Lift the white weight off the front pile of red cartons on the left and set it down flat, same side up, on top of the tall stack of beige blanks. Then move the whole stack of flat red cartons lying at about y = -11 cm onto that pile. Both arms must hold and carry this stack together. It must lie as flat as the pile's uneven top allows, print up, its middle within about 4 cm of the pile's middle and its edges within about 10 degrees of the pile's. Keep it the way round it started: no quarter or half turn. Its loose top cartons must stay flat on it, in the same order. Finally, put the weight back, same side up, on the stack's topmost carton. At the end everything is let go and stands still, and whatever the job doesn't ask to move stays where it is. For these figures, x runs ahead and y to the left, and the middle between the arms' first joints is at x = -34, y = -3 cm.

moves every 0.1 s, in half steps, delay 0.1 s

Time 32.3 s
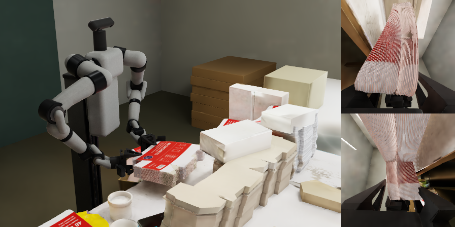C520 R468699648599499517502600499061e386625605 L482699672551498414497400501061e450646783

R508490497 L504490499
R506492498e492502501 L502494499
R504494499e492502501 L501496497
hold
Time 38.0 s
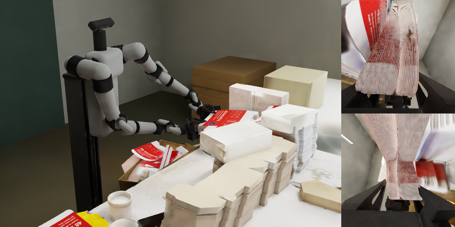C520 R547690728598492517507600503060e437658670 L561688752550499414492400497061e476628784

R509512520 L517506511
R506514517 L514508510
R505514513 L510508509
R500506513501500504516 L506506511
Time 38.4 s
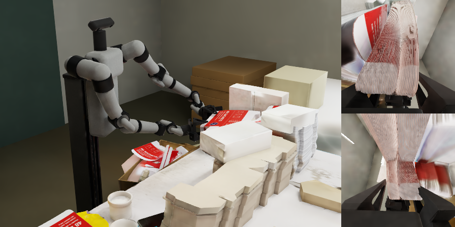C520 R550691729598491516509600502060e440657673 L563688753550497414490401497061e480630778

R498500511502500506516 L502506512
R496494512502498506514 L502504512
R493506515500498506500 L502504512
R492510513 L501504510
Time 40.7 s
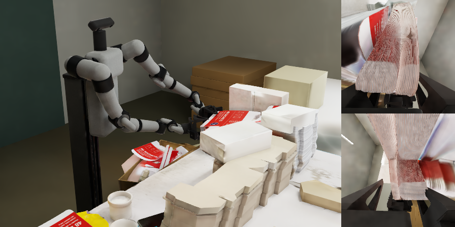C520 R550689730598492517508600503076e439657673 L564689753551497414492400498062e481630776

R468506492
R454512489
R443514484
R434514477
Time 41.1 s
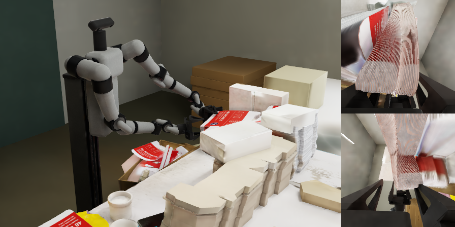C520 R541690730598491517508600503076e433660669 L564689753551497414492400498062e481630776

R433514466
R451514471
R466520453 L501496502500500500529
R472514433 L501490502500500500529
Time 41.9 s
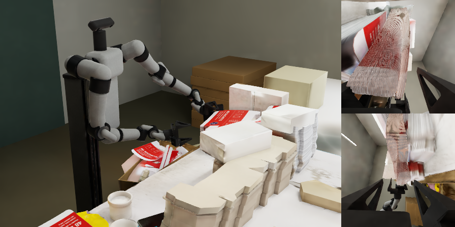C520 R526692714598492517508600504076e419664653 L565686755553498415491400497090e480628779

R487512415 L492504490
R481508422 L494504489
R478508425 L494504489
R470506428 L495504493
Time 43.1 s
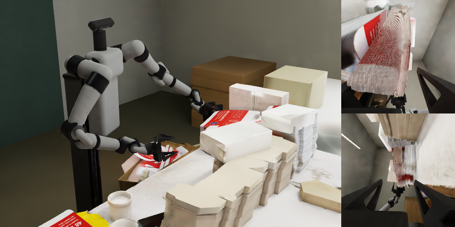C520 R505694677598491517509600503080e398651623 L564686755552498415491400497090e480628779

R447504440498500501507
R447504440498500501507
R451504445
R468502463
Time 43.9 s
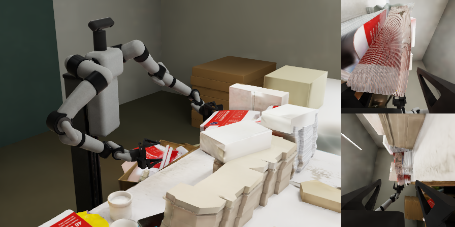C520 R488695660598492517508600503086e389638612 L564686755552498414491400497090e480628779

R486498479
R490496482
R492498484
R492498484
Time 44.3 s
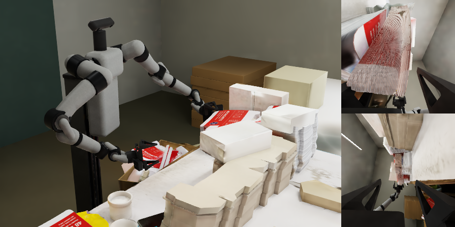C520 R485695658598492517508600503086e388635610 L564686755552498414491400497090e480628779

R492498484
R490498484
R494498489
R499498492
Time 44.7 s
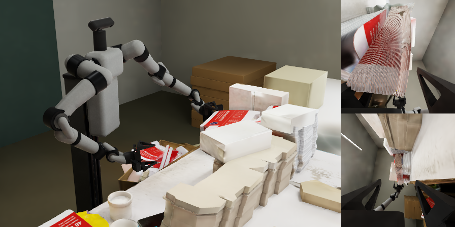C520 R483695656598492517508600503086e388634609 L564686755552498414491400497090e480628779

R502496495
R502496495
R502496495
R502498493
R502498495
hold
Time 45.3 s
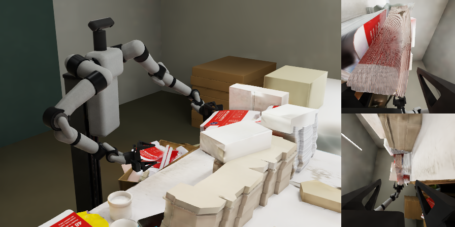C520 R484695655598491517508600503086e388633609 L564686755552498414491400497090e480628779

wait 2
L499500503
L498500505
L492504513
L490506519
L487508528
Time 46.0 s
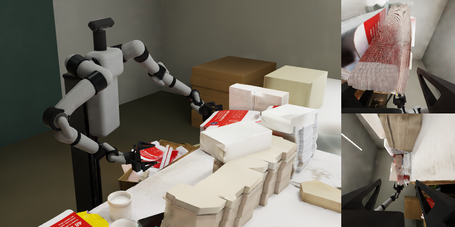C520 R484694655598491517508600503086e388633609 L563687756551498414490401497090e480628779

L482510532
L475512543
L469516551
L459510540
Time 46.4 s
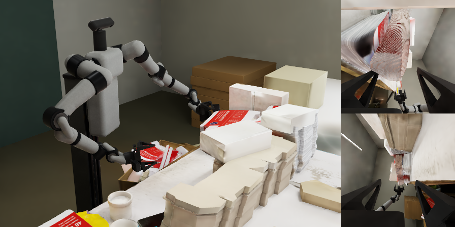C520 R484694655598491517508600503086e388633609 L558689765551498414490401496090e478629781

L452504521499502503500
L444496499504506501500e428482579
L448478491508506497500e426464584
L453488481505508502500
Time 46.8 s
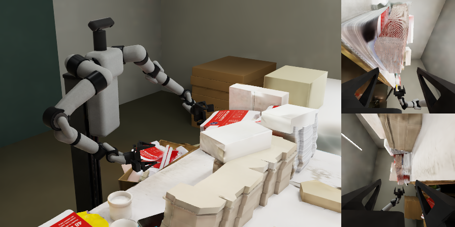C520 R484694655598491517508600503086e388633609 L549686763548495413488401499090e470626790

L456500477506506504500
L459494462504506501500
L455480444504510501500
L477486476506504500500
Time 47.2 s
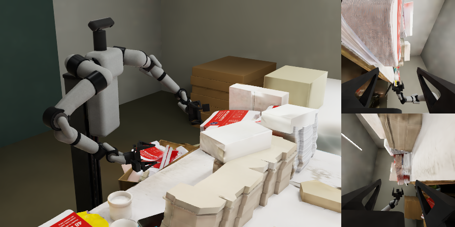C520 R484694655598491517508600503086e388633609 L540684753543497410488401498090e464618798

L477488476504504501500
L470486462504504499500
L453482440503510501500
L477488472504504499500
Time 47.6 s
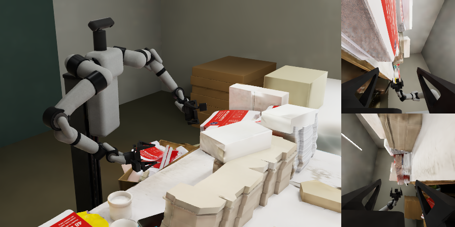C520 R484694655598491517508600503086e388633609 L534682746540497408488401498090e465610799

L484486472504502499500
L478484455504504499500
L469478437503506501500
L487474439
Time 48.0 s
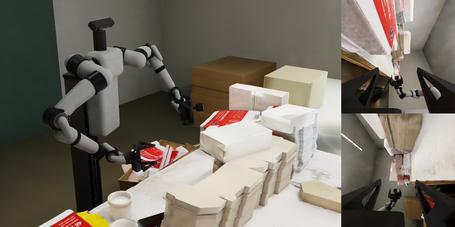C520 R484694655598491517508600503086e388633609 L527679736536499407488401497090e465604800

L492476437
L494478436
L496480434498498501500
L501480432
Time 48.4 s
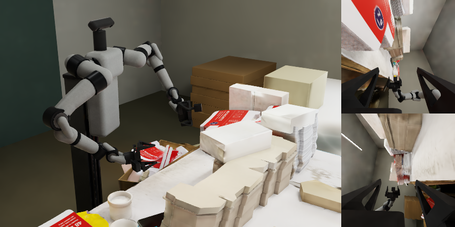C520 R484694655598491517508600503086e388633609 L525676724536500407488401495090e465602800

L502478427498496501500
L501484455
L501486455
L505488443501496502500
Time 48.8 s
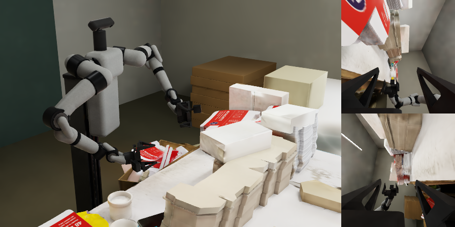C520 R484694655598491517508600503086e388633609 L524674713538501407489401495090e465605799

L500478423
L500482451e507510491
L504486456501498502500e509510488
L512478443501496497500
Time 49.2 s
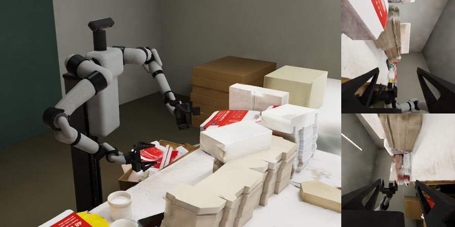C520 R484694655598491517508600503086e388633609 L523672701539500408492400497090e465610798

L513468428499496496500
L499480449
L501486455498498501500
L501486442
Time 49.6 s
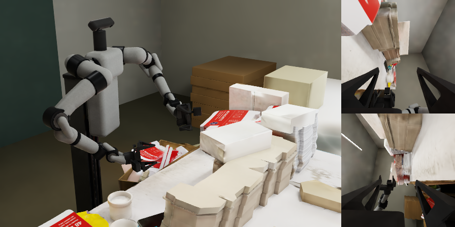C520 R484694655598491517508600503086e388633609 L524669690541501409492400495090e466618795

L498476422498498501500
L499480449
L500482453498498501500
L501486442
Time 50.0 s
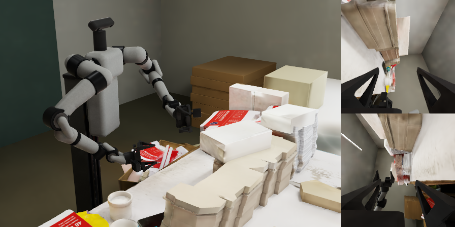C520 R484694655598491517508600503086e388633609 L523666679542500409492400497090e466625792

L499478424499496503500
L502482453
L502482453
L503486442500498500500
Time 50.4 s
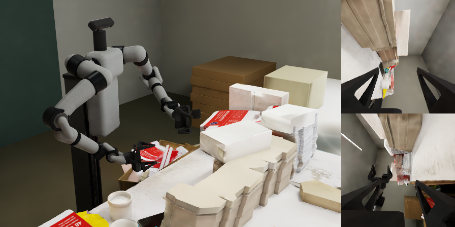C520 R484694655598491517508600503086e388633609 L523664668544501410494400496090e467634785

L499480426
L500482453
L504486456500496500500e504532463
L503488442e503538450
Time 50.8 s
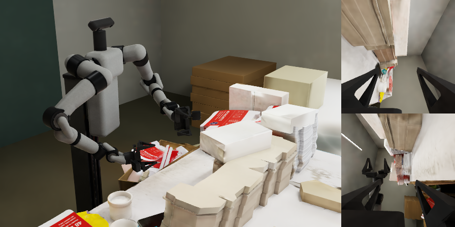C520 R484694655598491517508600503086e388633609 L523661657545500411494400497090e469641776

L496480423497498503500
L496486453
L510486456500496500500
L513490442503494501500
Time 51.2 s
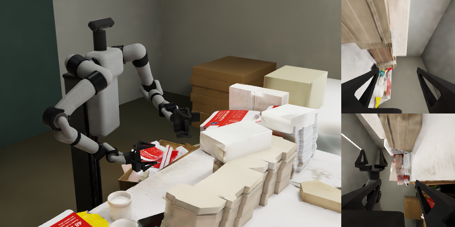C520 R484694655598491517508600503086e388633609 L522659646546499411496400499090e470647768

L506482426
L514476425496496501500
L526484429498492501500
L523490434499494503500
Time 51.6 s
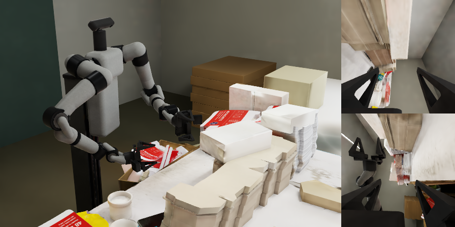C520 R484694655598491517508600503086e388633609 L526657631551500414498400499090e472650755

L512488455e521490458
L514490467498498501500e522486467
L518494468500496500500
L522502471
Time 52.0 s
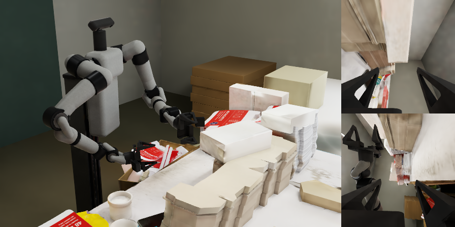C520 R484694655598491517508600503086e388633609 L529657623553500415499400499090e475650745

L516488473498498501500
L514490478
L514496485500496500500
L512496487
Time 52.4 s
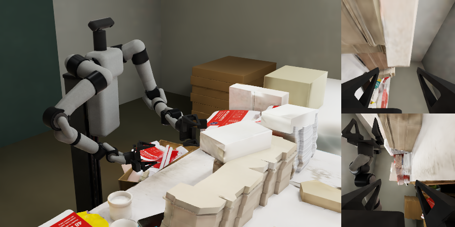C520 R484694655598491517508600503086e388633609 L530656619554500416499400500090e476649740

L511496488e514486486
L511496488500498500500e517484488
L510494486
L505494490
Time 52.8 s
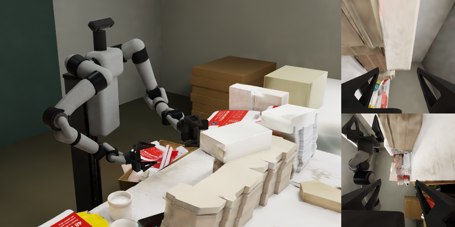C520 R484694655598491517508600503086e388633609 L532656616555500417499400500090e478648738

L503496497
hold
hold
L506496494
L511494490
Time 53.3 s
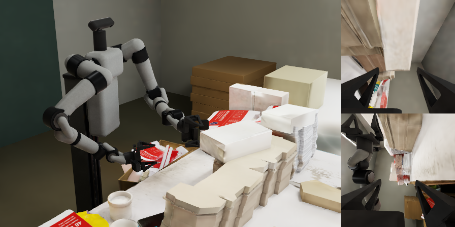C520 R484694655598491517508600503086e388633609 L533656616555500417500400500090e478647736

L515492482498500501500
L520490478
L520490478
L516490479
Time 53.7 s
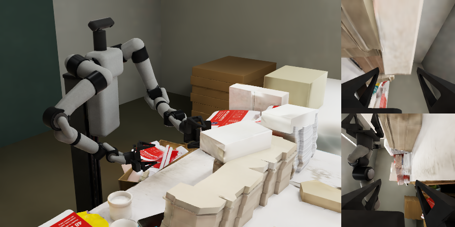C520 R484694655598491517508600503086e388633609 L536655612555500417500400500090e479646732

L515494478
L515496478
L520494472
L521492469
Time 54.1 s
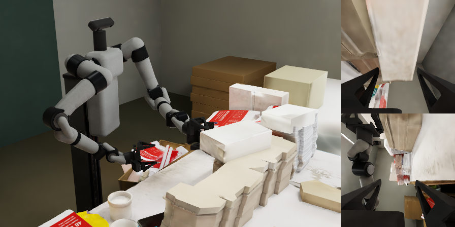C520 R484694655598491517508600503086e388633609 L539656607555500417500400500090e480644727

L518490474
L514490478
L512494481
L511496483
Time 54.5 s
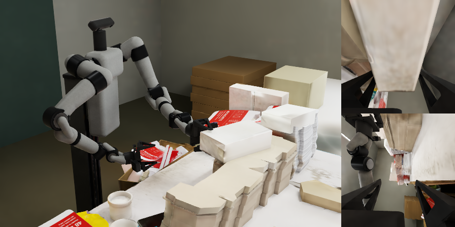C520 R484694655598491517508600503086e388633609 L541655603555500417500400500090e481642722

L512494485
L511494488
L511494488
L508494487
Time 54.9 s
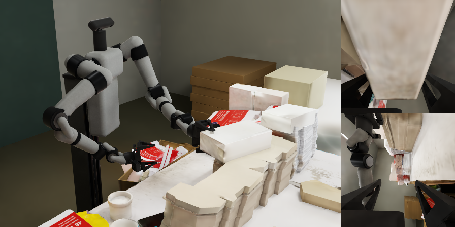C520 R484694655598491517508600503086e388633609 L543655601555500417500400501090e481641719

L508494493
L505494496
L504496499
L503498501
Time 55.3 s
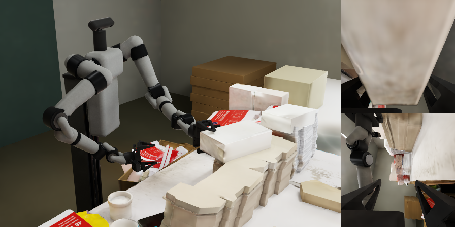C520 R484694655598491517508600503086e388633609 L544655599555499417500400501090e481640717

hold
hold
hold
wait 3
L500500500498500501460
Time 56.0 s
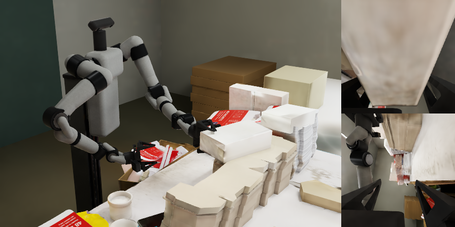C520 R484694655598491517508600503086e388633609 L544654599555499417500400501090e481639717

L500500500498500501460
L502492499498500501460
L502494499498500501460
L502494499498498501460
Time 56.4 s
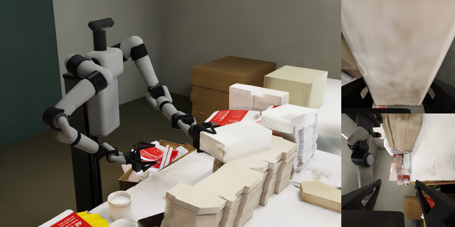C520 R484694655598491517508600503086e388633609 L544656600555500416501400500077e481639717

L502486499
L500478500
L499462498
L501448496
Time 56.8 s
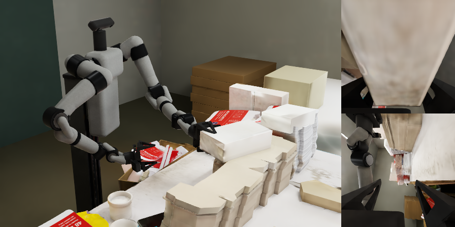C520 R484694655598491517508600503086e388633609 L544655600555501417502400499077e482640718

L500432494
L499418492495502493490
L500428487495502491490
L499434485492502488490
